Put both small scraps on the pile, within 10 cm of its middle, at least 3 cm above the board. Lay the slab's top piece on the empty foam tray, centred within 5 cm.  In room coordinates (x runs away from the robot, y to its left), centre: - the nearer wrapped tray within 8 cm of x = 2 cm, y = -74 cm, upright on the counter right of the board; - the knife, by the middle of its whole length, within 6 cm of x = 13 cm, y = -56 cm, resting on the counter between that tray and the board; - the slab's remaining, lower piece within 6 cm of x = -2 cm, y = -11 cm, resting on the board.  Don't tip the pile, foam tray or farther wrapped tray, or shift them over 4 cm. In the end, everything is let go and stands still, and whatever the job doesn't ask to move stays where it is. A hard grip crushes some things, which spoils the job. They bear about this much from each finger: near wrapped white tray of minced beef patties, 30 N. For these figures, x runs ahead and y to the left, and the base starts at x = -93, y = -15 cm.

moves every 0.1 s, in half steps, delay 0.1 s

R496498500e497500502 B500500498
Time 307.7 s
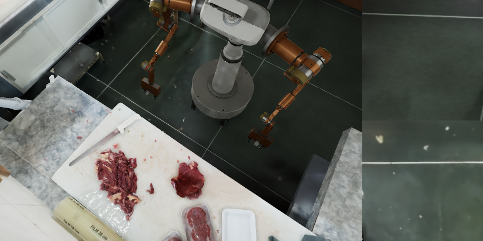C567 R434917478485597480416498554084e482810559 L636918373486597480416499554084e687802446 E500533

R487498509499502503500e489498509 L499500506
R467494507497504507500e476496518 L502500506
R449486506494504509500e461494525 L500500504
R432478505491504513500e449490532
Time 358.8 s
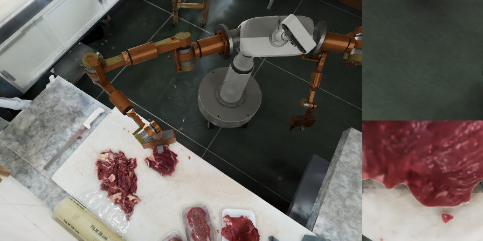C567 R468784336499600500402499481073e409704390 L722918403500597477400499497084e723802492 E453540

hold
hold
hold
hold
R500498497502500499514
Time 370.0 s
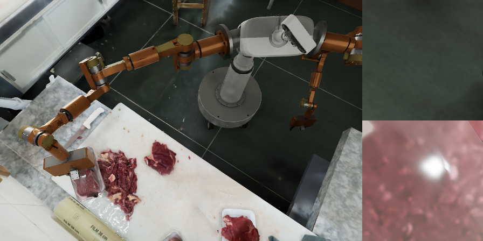C567 R389743299504598482404499472077e412705385 L723918404500597477400499497084e723802492 E453540

R351512727496496498500e449506683
R378510725499496498500e469502673
R405512712498494497500e485504658
R429510693496496498500e498504645
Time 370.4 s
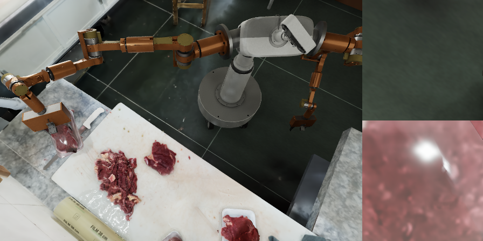C567 R357746351508598480406501467077e401707424 L722918403500597477400499497084e723802492 E453540

R451508669494498499500e507504626
R469504636496498498500e512504600
R482502598496498498500e510502568
R492502555e509502541
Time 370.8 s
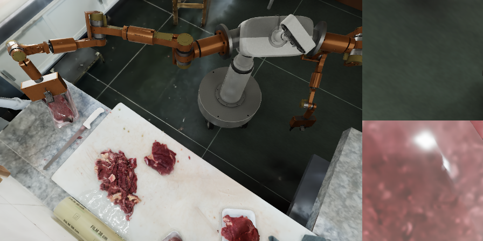C567 R349748381509597477406501465077e402708446 L722918403500597477400499497084e723802492 E453540

R499500521e502500516
hold
hold
hold
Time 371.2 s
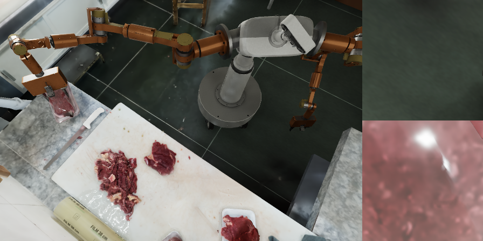C567 R348748384509597477406500465077e403708450 L722918403500597477400499497084e723802492 E453540

hold
R488526507e502498503
R462578529500498500500e504498512
R455586540e505496514
R479544529e503496508
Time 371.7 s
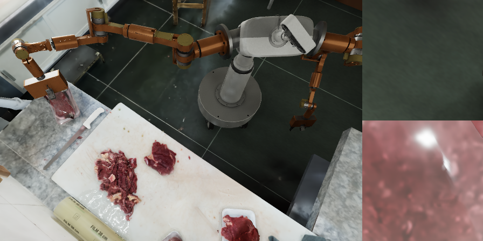C567 R343760388510597477407501464077e403708451 L722918403500597477400499497084e723802492 E453540

R496506505
hold
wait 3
R495522504e500504500
R479570516499498498500e499514498
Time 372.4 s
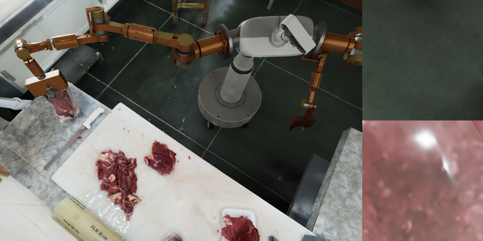C567 R342763389509597477407500464077e403708452 L722918403500597477400499497084e723802492 E453540

R469600529e498522497
R474582528501500502500e499518498
R489534511e500508500
R498506501
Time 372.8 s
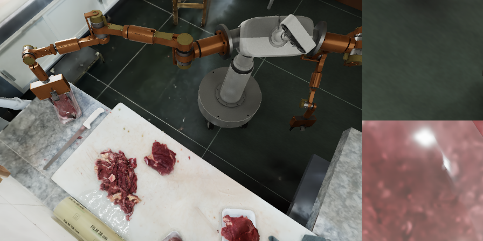C567 R337778394509597477407500463077e403711451 L722918403500597477400499497084e723802492 E453540

hold
hold
hold
R500498500500500500508
R500496500500500500508
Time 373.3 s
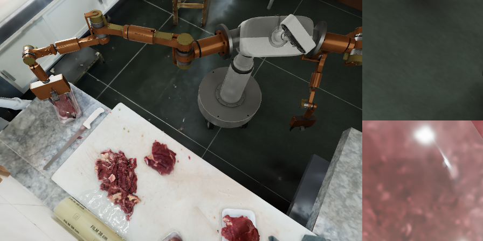C567 R337778394509597477407500463081e403710452 L722918403500597477400499497084e723802492 E453540

R500486500
R502474499
R500470500
R500470500
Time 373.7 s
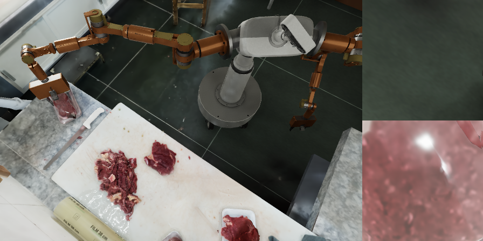C567 R337774394509597476407500462084e403709451 L722918403500597477400499497084e723802492 E453540

R500472500
R500472500
R502476499
R502474499
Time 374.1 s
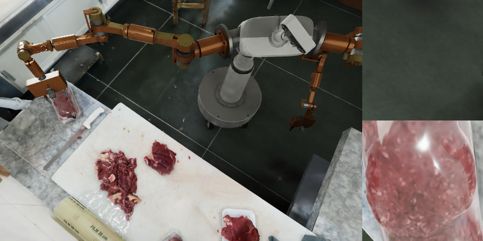C567 R337768393509597476407500462084e403705450 L722918403500597477400499497084e723802492 E453540

R501472502
R501472502
R500472500
R498470501
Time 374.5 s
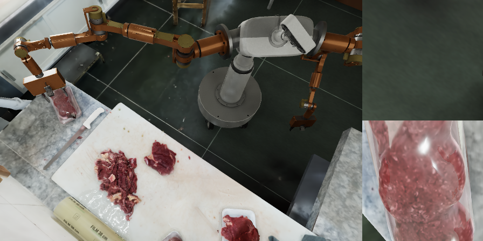C567 R337762393509597476407500462084e404702449 L722918403500597477400499497084e723802492 E453540

R500470500
R500472500
R500474500
R500484500
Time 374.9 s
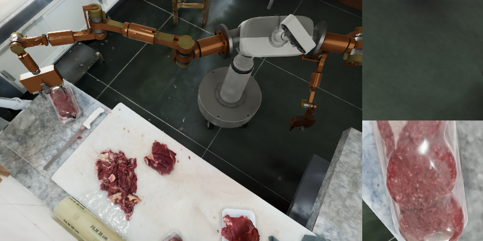C567 R337757393509597476407500463084e404700448 L722918403500597477400499497084e723802492 E453540

R501494502
hold
hold
hold
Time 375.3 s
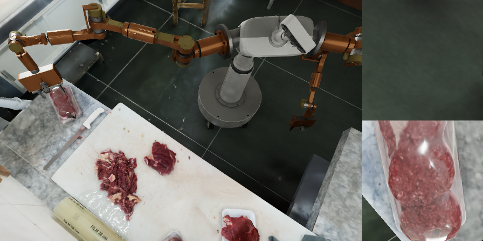C567 R337756394509597476407500463084e404699448 L722918403500597477400499497084e723802492 E453540

hold
hold
hold
hold
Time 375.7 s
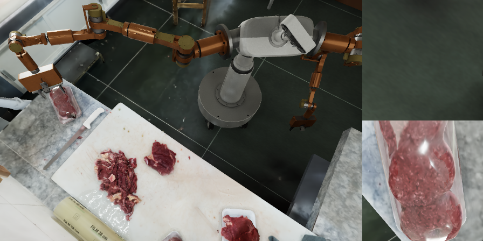C567 R337756394509597476407500463084e404699448 L722918403500597477400499497084e723802492 E453540

hold
hold
hold
hold
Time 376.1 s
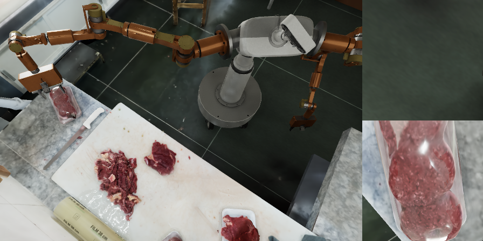C567 R337756394509597476407500463084e404699448 L722918403500597477400499497084e723802492 E453540

hold
hold
hold
hold
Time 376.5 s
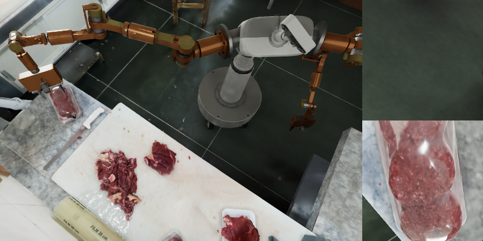C567 R337756394509597476407500463084e404699448 L722918403500597477400499497084e723802492 E453540

done
